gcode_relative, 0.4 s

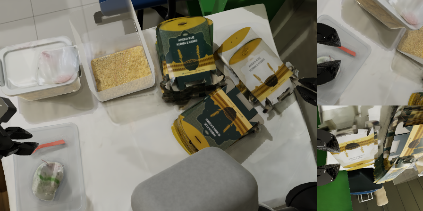R 329 -466 115, 74 54 -40, 50 -4 87, 23. L 343 366 149, 3 -37 -93, -87 -47 16, 29. Camera 147 35 1136, 21 -5 -98, -23 -97 0

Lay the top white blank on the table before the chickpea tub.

T1 G91 G1 X-19.1 Y-14.3 Z-21.1 A-5.3 B-9.6 C8.8 S24.8
T2 G91 G1 X0.0 Y0.0 Z0.0 A0.0 B0.0 C0.0 S30.1
